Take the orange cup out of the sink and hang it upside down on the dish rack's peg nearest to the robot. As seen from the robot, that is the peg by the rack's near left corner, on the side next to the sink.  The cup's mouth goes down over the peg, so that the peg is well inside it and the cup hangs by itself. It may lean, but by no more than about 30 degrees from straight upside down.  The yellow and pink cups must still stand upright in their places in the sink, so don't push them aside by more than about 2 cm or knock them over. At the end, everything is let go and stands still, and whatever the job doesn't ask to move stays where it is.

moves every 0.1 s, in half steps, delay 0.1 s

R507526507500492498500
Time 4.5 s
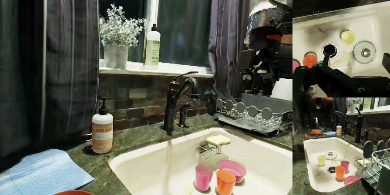C510 R579513359494598480410486459088e662425286

R514552514501486496500
R519570521501470494500
R522576528502458490500
R520570529502450490500
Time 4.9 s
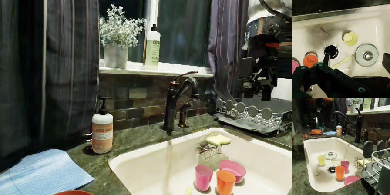C510 R581521361499598480414489450088e660423289

R516564529502446488500
R514560526502444488500
R512556526502444488500
R512554526504444488500
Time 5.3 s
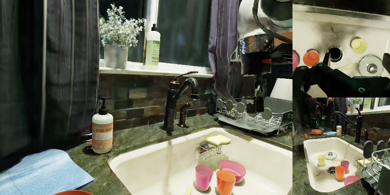C510 R584530364511598482430494429088e655421296

R512554528504444490500
R514554528504444490500
R514556528504444488500
R514556526506444489500
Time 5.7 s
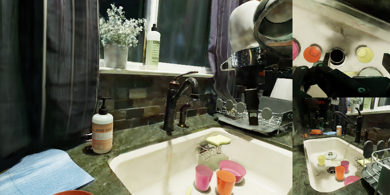C510 R587538367521597487452499412088e651420302

R512556526506444489500
R512556524506444489500
R512556524506444489500
R512556526506442487500
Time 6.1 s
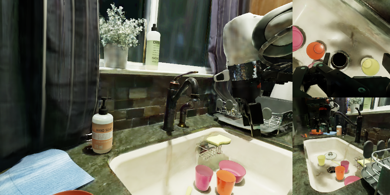C510 R589547371529596497477504403088e646419306

R512554526506442487500
R510554524506444487500
R510554524506444489500
R509554524506444489500
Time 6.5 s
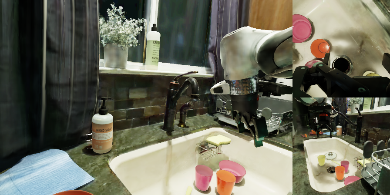C510 R591555375536593509505508400088e641419311

R510554524506444489500
R509554524506444487500
R509554524504444486500
R509554524504446486500
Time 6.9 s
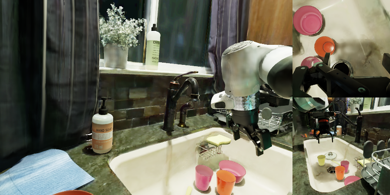C510 R593563378538590523533510406088e637419315

R509554524504446486500
R509554524504446486500
R507554521506448487500
R505554519506450489500
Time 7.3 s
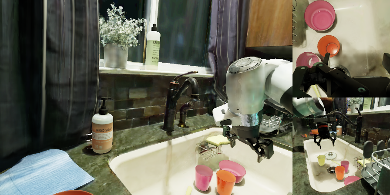C510 R595570382537585536559508420088e632421321

R502554516506452489500
R502556516506452489500
R500556516506452489500
R500556516506452489500
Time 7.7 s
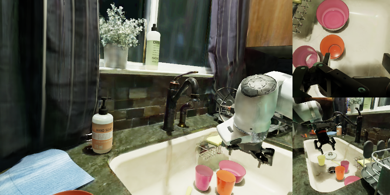C510 R597578384532581549579505439088e626423328

R498556516506454489500
R497556518506454487500
R497554522506454485500
R496552526508454485500
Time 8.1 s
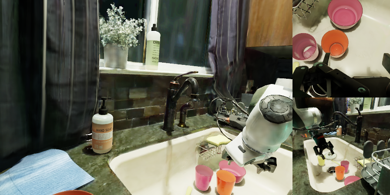C510 R597586385524578558593499463088e621427335

R496552528510454485500
R494554527511454483500
R492554525511454483500
R489542521508468489500
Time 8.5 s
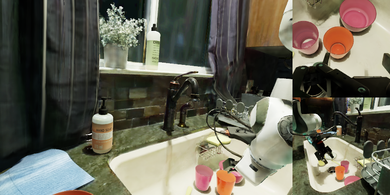C510 R598593388515574566599491487088e615431342

R487538516507478493500
R487534516507484497500
R487530516506488499500
R489526517506490501500
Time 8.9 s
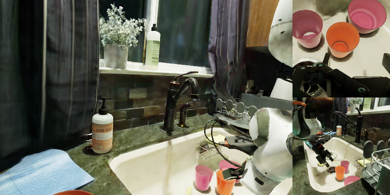C510 R597598389511572568599487498088e610436347

R490524515506492501500
R490522515506492501500
R492520513504494501500
R492520513504494501500
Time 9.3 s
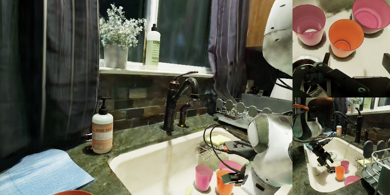C510 R597602389509572569599485502088e608439349

R492514513504496501500
R492508513506498503500
R492504511506498503500
R494500511506498503500
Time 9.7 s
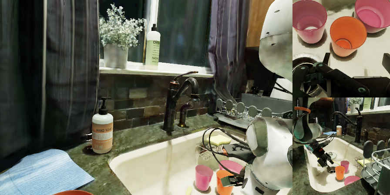C510 R597604390509572569599484503088e606441351

R494498511
R494498511
R495498507
R497500504
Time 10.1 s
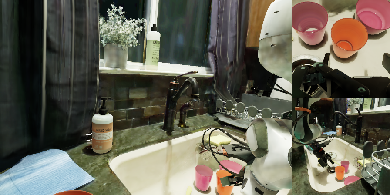C510 R596603391508571570599485504088e606441351

hold
hold
hold
hold
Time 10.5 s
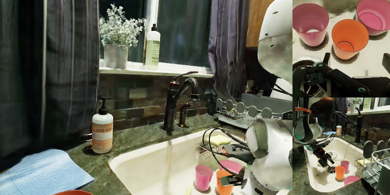C510 R596604391507570571599486504088e605442351

hold
R497510518500500498500
R497522534503498496500
R494534550505498495500
R496540552503496492500
R496540542501498494500
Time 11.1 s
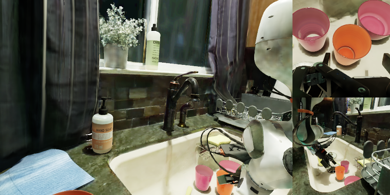C510 R595606397507568573599485504088e604445353

R498538536501498494500
R501532531
R504528525
R505524521
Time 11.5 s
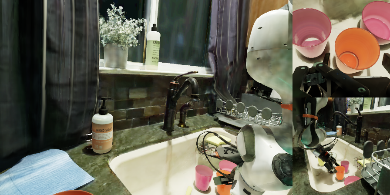C510 R595611401508567574599484504088e601450357

R505520519
R506516515
R506512513
R504512511
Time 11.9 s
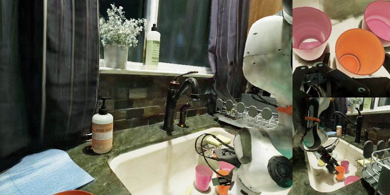C510 R595613404508567574599484505088e600452359

R505508509496500497460
R505506505496500497460
R506504503496500497460
R504504501496500497460
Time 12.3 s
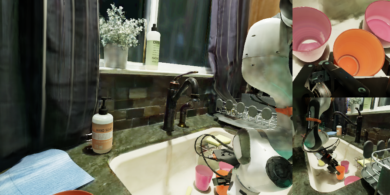C510 R595614405508567574599483505074e600453360

R504504501496500497460
R504504501496500497460
R504504499
R504504499
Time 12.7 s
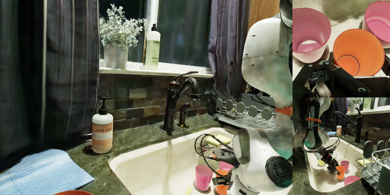C510 R595614405508567574599483504074e600453360

R501504496
R501504494
R500500490
R500498488
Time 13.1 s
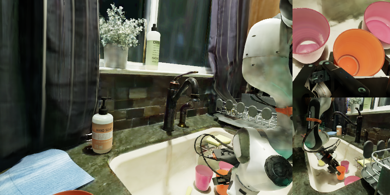C510 R595614405508567574598483505074e601453360

R500498488
R500498488
R500498488
R500498488
R500498488
R500498488
R502498488
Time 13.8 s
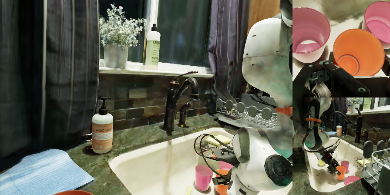C510 R595614405508568573598483505074e601453360

R503498492
R503498496
R504498499
R504498501
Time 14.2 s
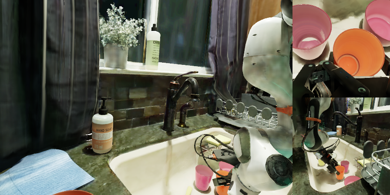C510 R595614404508568573598483505074e601452360

R504498503
R504498503
R501498504
R501498504
R501498504
R501498504
R501498504
R508468501
R513440496
R524400500507508507490
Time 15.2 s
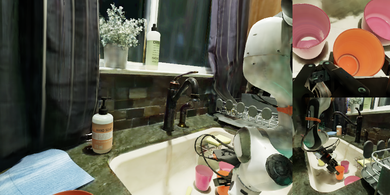C510 R596613403509569572598482505074e603450358

R530366505514516512490
R531362511523524522490
R531370511528530527490
R528388512534532531490
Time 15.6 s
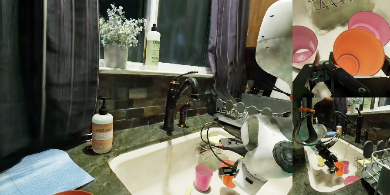C510 R601598403513565575599487494074e609440352

R526400516537534534490
R522408517541532537490
R517412519541530537490
R515412521543528537490
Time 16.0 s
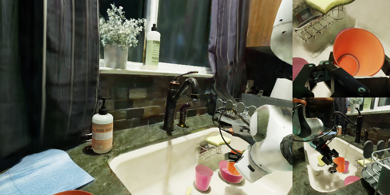C510 R607586405519556581597503475074e614434345

R513412520543528539490
R513412522545526539490
R511412522546524542490
R511412522546522542490
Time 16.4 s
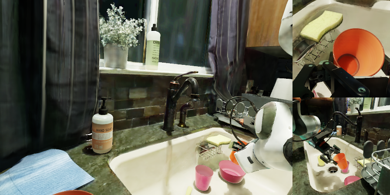C510 R611577408524544586590524463074e616431341

R511412522546520542490
R511412522546520542490
R511412522546518542490
R509414522548516542490
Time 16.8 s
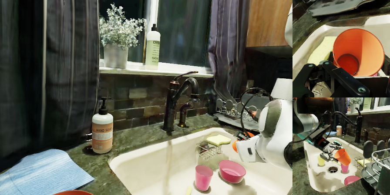C510 R615568410529532590579546458074e617429339

R509416524548514542490
R507418521548514544490
R507420521548512544490
R507420521550510542490
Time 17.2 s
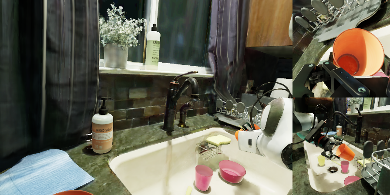C510 R619559413533520592564567462074e618428337

R505420521550508542490
R505422521550508542490
R503424521550506542490
R501426520552504542490
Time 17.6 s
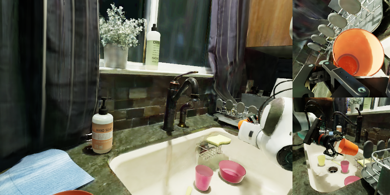C510 R623550416538507592548584474074e618428337

R501428522552504542490
R498432524552502540490
R498436524552502540490
R496440526552500540490
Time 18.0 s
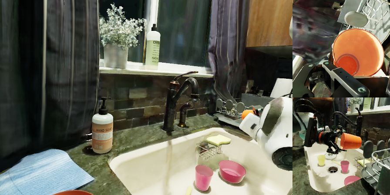C510 R626541418541495591530595492074e618428337

R498446526553500538490
R498450528553498538490
R498452528555498537490
R498454528555496537490
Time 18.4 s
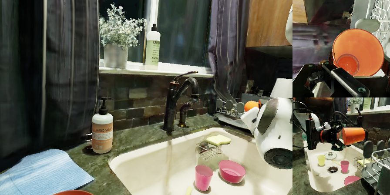C510 R629534420545483587513598513074e616430339

R496456526555494535490
R496460526556494533490
R496460526556492533490
R496464526558490533490
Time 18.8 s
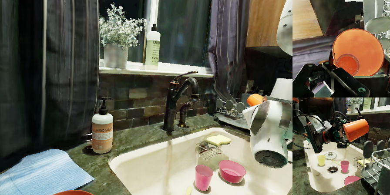C510 R631529423549471582497594535074e614433343

R494464523558490531490
R494468523558490529490
R495470521559488527490
R495472521561486528490
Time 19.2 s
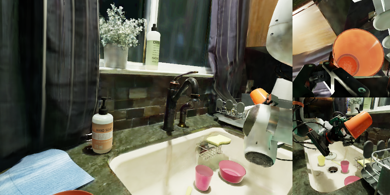C510 R633524425553460575483581556074e610437348

R495476521561486526490
R495478521561484524490
R495482519561482522490
R495484519562482520490
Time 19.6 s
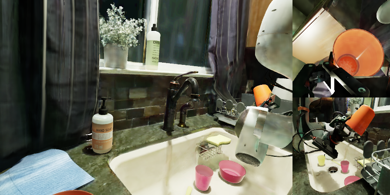C510 R635521427556449566470562573074e607442353

R495488517562480520490
R495492517552482514490
R495496517545484509490
R496498516538486506490
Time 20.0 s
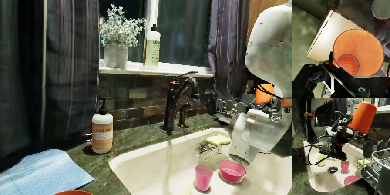C510 R638520429558441557461542582074e604448358

R496498514536486505490
R492496511530488503490
R487494508522490499490
R483492505518492499490
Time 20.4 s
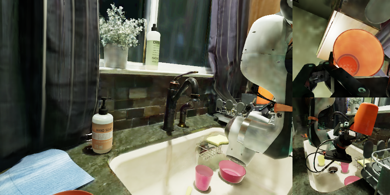C510 R640521430558438552459533585074e603452361

R479492503514492498490
R479490503514492498490
R479490503514492498490
R484494502510492498490
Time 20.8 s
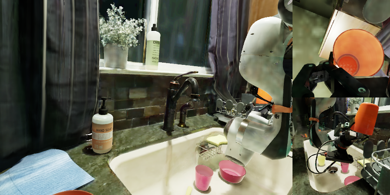C510 R639520430558436551457529586074e603453362

R486498502507494497490
R490500500
R494500501
R496498501
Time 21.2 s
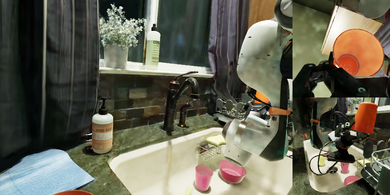C510 R638520430556434550456527586074e602455363

hold
hold
hold
hold
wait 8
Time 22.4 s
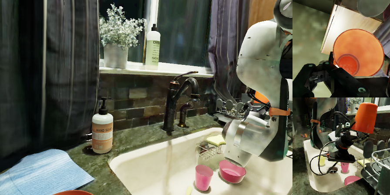C510 R637520431555433550455527585074e602455363

hold
hold
hold
hold
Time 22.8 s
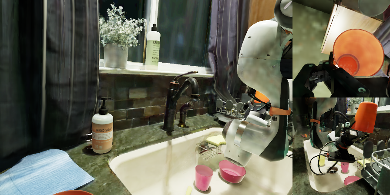C510 R638520430555433550455527585074e602455363

hold
hold
hold
R510514512496498501490
R523526522491496503490
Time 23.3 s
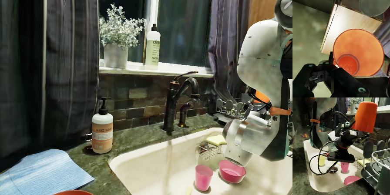C510 R637520431555433551455528585074e602455363

R529544523493496503490
R532556517
R529570511
R523584508
